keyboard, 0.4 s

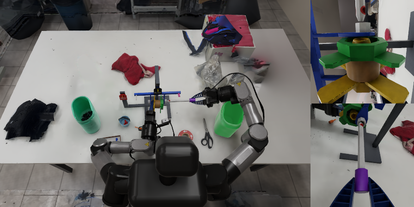R 231 1007 617, -83 54 12, -4 -28 96, 22. L -28 1005 590, 10 -1 100, 2 100 1, 44. Camera 1157, -1 86 51, 100 1 0

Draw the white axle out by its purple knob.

R> d2 r9 s10 x22 L> f1 s20 i1 e6 x24
